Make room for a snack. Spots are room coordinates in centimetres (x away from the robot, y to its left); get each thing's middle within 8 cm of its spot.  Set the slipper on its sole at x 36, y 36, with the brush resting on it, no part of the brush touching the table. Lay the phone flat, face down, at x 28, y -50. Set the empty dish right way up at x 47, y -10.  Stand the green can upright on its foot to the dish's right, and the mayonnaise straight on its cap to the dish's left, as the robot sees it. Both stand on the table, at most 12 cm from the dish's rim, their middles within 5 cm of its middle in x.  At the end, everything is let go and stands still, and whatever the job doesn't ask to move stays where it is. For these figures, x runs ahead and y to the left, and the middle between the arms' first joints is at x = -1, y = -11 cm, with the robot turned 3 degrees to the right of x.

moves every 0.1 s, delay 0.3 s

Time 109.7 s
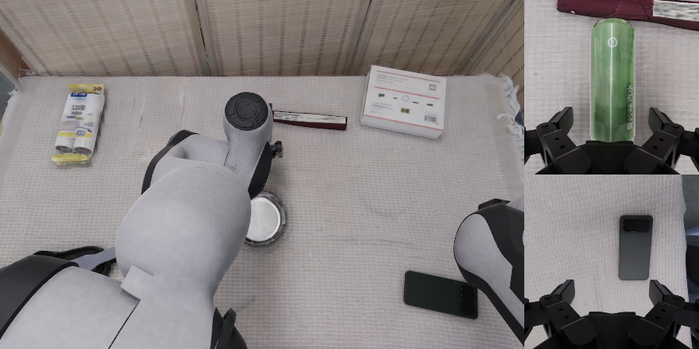C566 R596674286500600500478500402084e560552190 L493707353498597524600503499085e473580247

L504503507501499496500
L504500505502499496500
L504500504501499496460
L504501502501499496460
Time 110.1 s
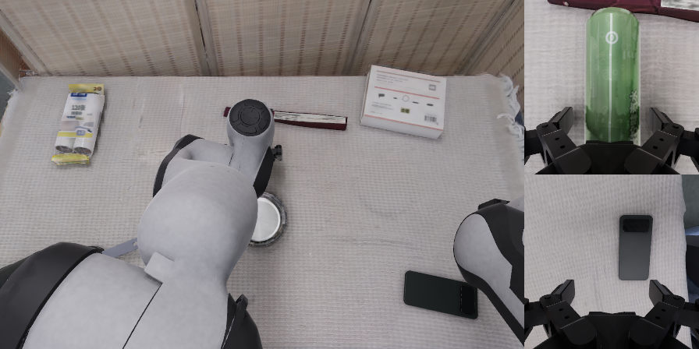C566 R596674286500600500478500402084e560552190 L493713355497597524600503499085e475584250

L503501502501500497460
L501501501501501498460
L500501500501501500460
L500500499500502500460
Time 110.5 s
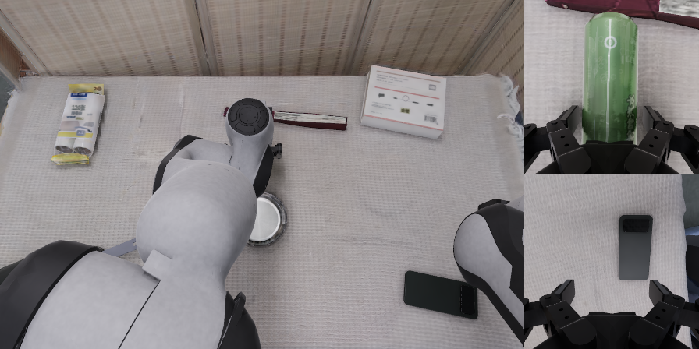C566 R596674286500600500478500402084e560552190 L493713355499597525600501501068e474585250

L500500499500501500460
L500500499500501500460
hold
hold
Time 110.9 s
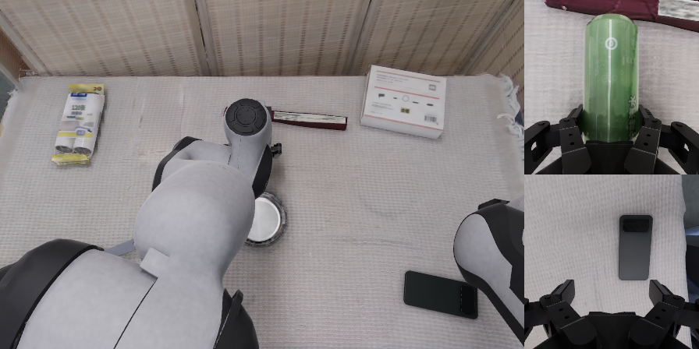C566 R596674286500600500478500402084e560552190 L494713356500597526600500501054e474585251

hold
hold
L499492499
L499483498
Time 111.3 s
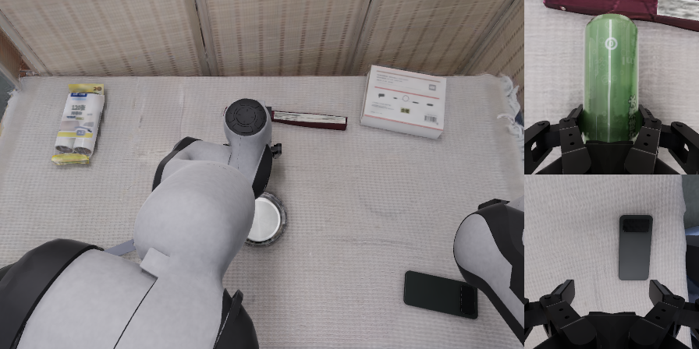C566 R596674286500600500478500402084e560552190 L494713356500597526600500500054e473584250

L499465497
L499446497
L498440495
L497440493
L495456491
L494472490
L493484490
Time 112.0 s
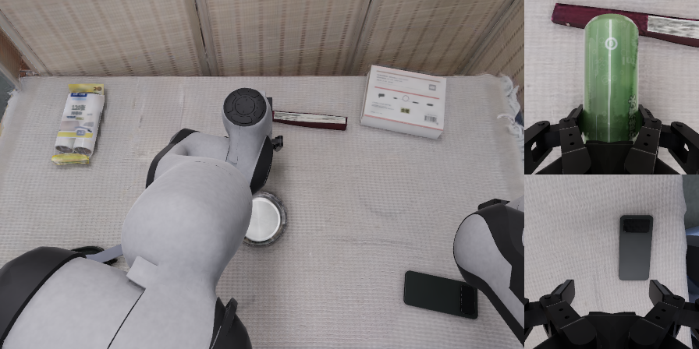C566 R596674286500600500478500402084e560552190 L495704357501596527600499500054e472581248

L493490491499500503490
L495490493
L498491496
L500493498
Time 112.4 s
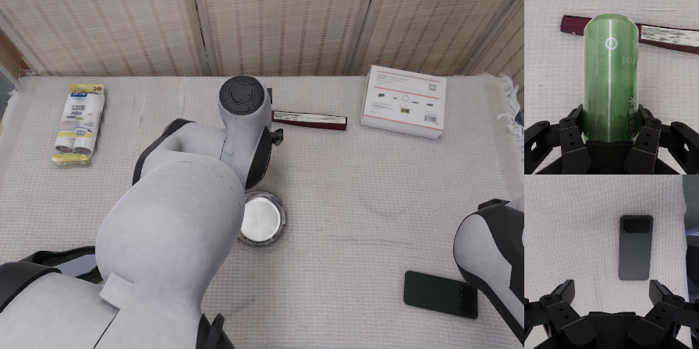C566 R596674286500600500478500402084e560552190 L494698356501597526600499499054e471577244

L501496500
hold
L500501502
L500502502
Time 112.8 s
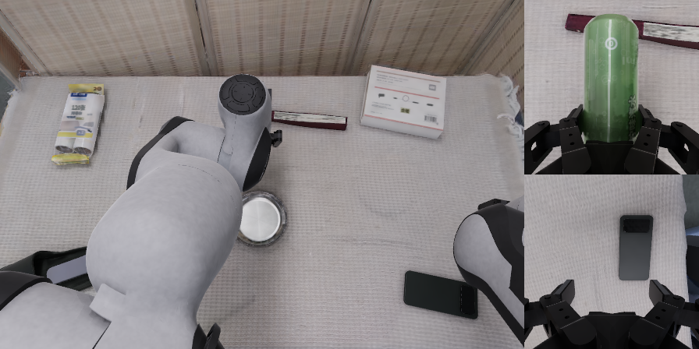C566 R596674286500600500478500402084e560552190 L493695355500597526600500499054e470575243

L500502502
L500502502
L500502502
L500502502
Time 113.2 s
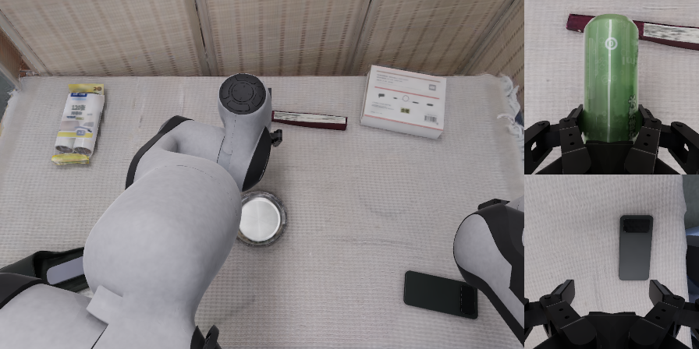C566 R596674286500600500478500402084e560552190 L493695354500597526600500500054e470575242

L500502502
L500502502
L500502502
L500501502
L501501502
L501500502
L501500503
L501499503
L501499503
L501499503
L501500502
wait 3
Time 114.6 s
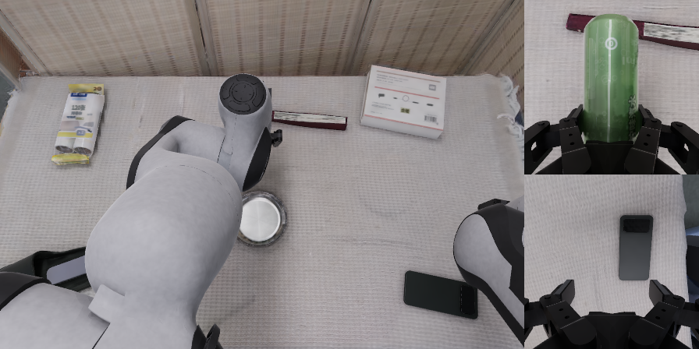C566 R596674287500600500479500402084e560552190 L493695355500597526600500500054e470575243

L502499498497499499490
L504498495495498498490
L509497488487496497490
L515495481481494495490
L521493477477493493490
L525492475475493492490
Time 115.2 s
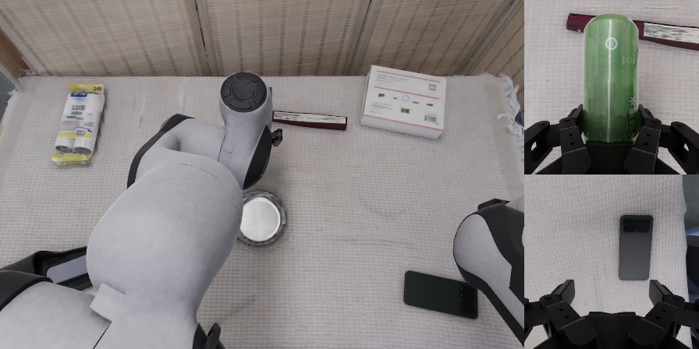C566 R596674287500600500479500402084e560552190 L493695354499597524600501501054e470575243

L527492474473492491490
L528494474473492491490
L528495475472492491490
L529495475472492491490
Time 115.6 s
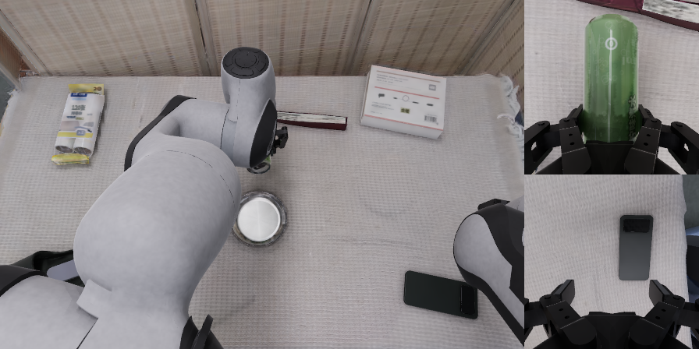C566 R596674287500600500478500402084e560552190 L498693348504600503600496508054e469576245

L529494475472492491490
L530493475472492491490
L531492475472492491490
L531491475472492490490
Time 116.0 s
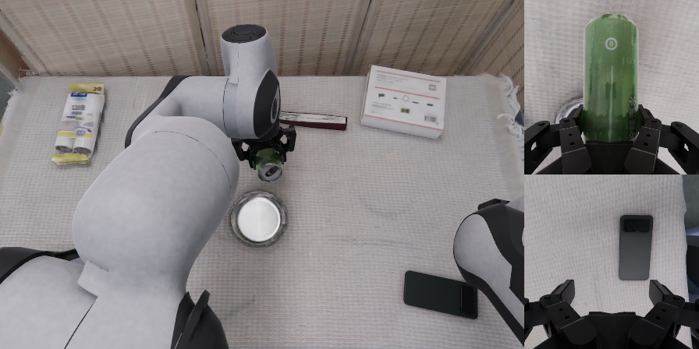C566 R596674287500600500478500402084e560552190 L504692340512597477598492518054e468580249

L532490475472492490490
L531489474471492490490
L531487474471492490490
L531486475471492490490
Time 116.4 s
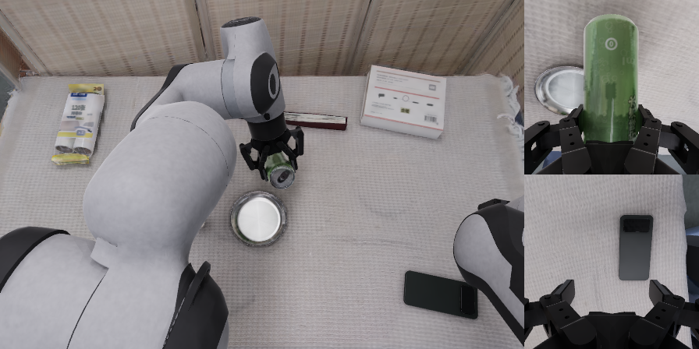C566 R596674287500600500478500402084e560552190 L510690333522586455595491528054e467587256

L531485475471492490490
L531484475471493490490
L531483475471493489490
L530482475471493489490
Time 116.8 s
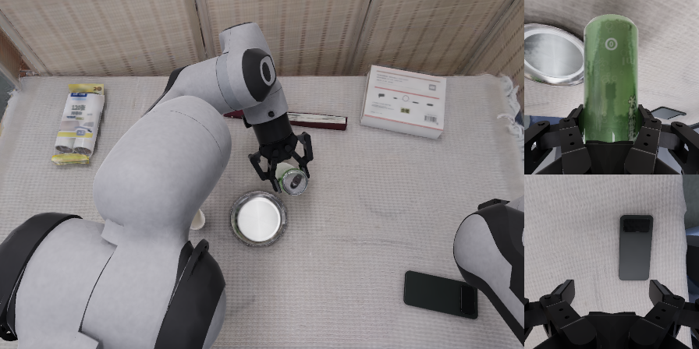C566 R596674287500600500478500402084e560552190 L517689326533570436592492539054e465596262

L529483476472493490490
L527485477473493490490
L521492482479495491490
L516498488485496493490
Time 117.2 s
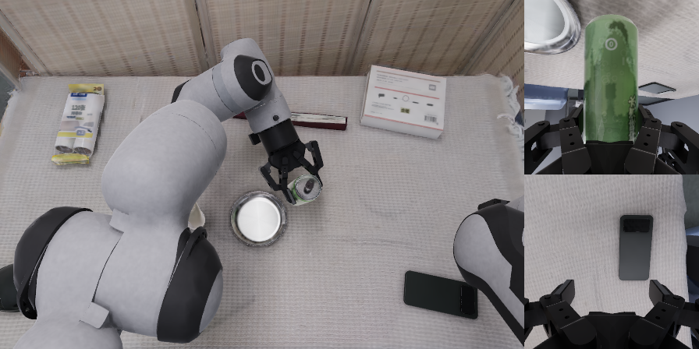C566 R596674287500600500478500402084e560552190 L524688319543549424588497548054e463604267

L512499492490498494490
L510497495492499494490
L510494496493499494490
L509492497494499494490
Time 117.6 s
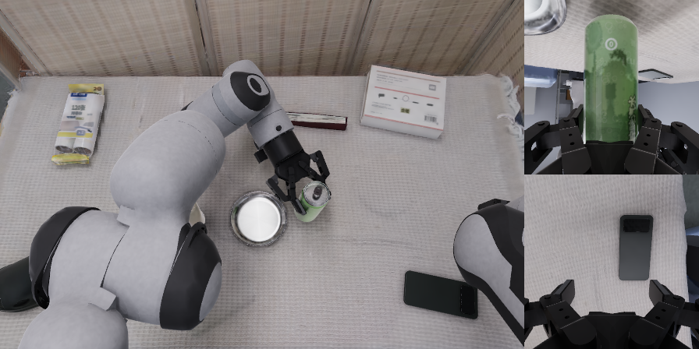C566 R596674287500600500478500402084e560552190 L528690315549534420585501553054e462611270

L508492497494499495490
L508495497495499495490
L508498497496500495490
L508498496496500496490
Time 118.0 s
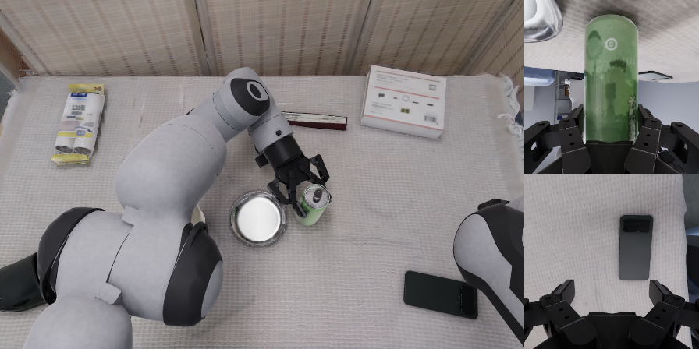C566 R596674287500600500478500402084e560552190 L529693314550531419585502553054e461614271

L508498496496500496490
L508498496496499496490
L508498496496499496490
L509498496496499496490
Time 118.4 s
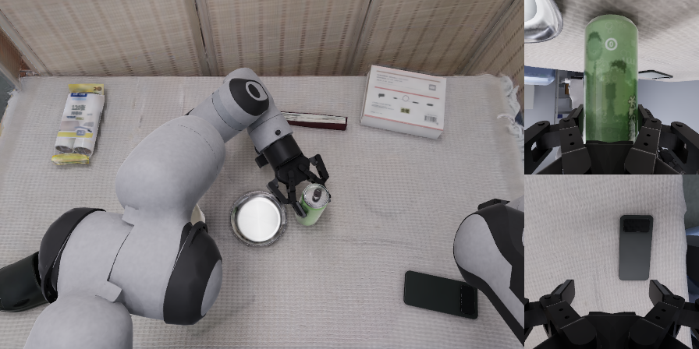C566 R596674287500600500478500402084e560552190 L529693315550530419585501553054e461615271

L509498496497499496490
L508498496497500497490
L505498497498500498490
L503497499
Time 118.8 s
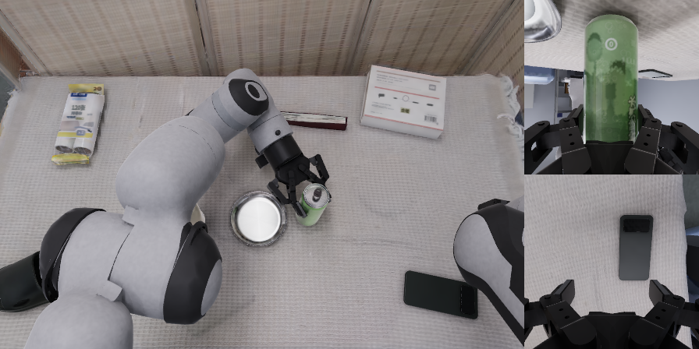C566 R596674287500600500478500402084e560552190 L529693314551528419584501554054e461616271

L501497500
L500497500
L500497500
L500497500
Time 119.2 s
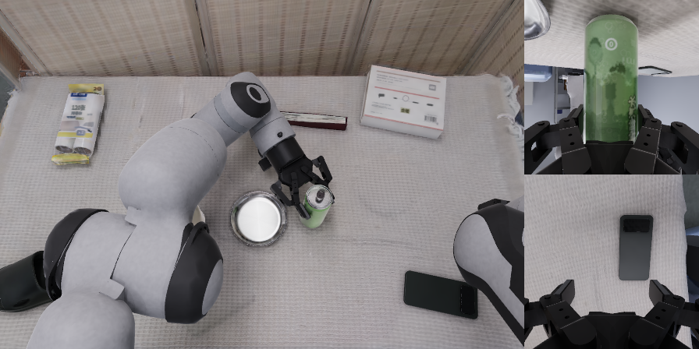C566 R596674287500600500478500402084e560552190 L531693314552526418584500554054e461617272

L500497500
L500497500
L500497500
L500497500
L500497500
L500497500
L500498500
L499498500
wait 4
L499499500500500500531
L500499500500500500531
L500499500500500500531
L500502500501500500523
L500504499501500501514
